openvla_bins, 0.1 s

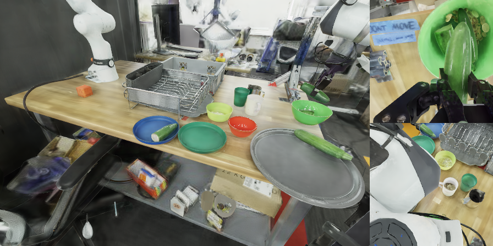R 562 -135 778, -18 74 65, -52 48 -70, 28. Camera 436, 2 -83 -55

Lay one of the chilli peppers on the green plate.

128 128 128 128 128 129 77
